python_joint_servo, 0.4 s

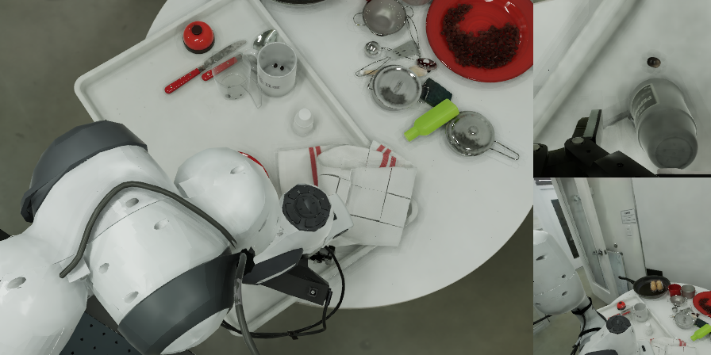R joints -23 48 -1 -127 6 175 -42, 442 -212 51, 0 0 -100, -21 98 0, 83. Camera 232 -273 1232, 25 15 -96, 52 -85 0
arm.servo_j([-0.406, 0.841, -0.023, -2.212, 0.107, 3.046, -0.733])
arm.gripper.move(0.083)

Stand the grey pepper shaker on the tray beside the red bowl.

arm.servo_j([-0.411, 0.875, -0.019, -2.182, 0.107, 3.054, -0.734])
